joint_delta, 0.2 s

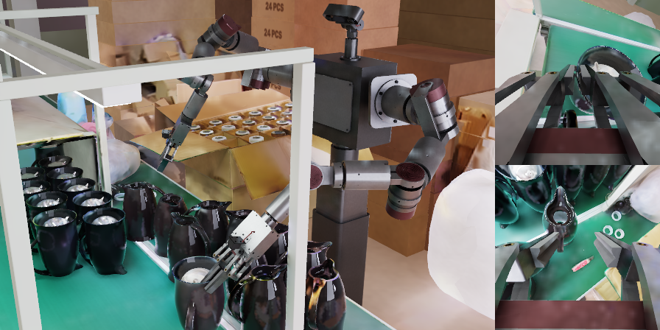R joints 20 92 -41 -47 107 83 87, 524 -309 255, 32 -41 -86, -52 -83 20, 57. L joints 24 55 -31 -57 -53 47 -44, 742 389 205, 69 -20 -70, -2 -97 26, 9. Camera 1329 1414 936, -53 -78 -34, -83 56 0

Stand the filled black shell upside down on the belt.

R463488487546483480466501 L518510504522501471507491
